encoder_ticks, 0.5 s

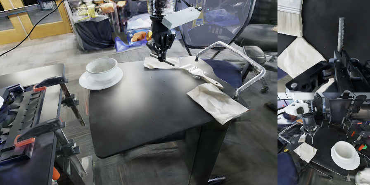R joints -19 44 31 -114 -40 148 -72, 580 130 79, 2 0 -100, -94 -35 -2, 8. Camera 334 -423 388, 19 76 -62, 95 -30 -9
1831,2543,2396,756,1590,3730,1223,8

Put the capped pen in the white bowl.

1812,2525,2411,735,1614,3716,1197,0
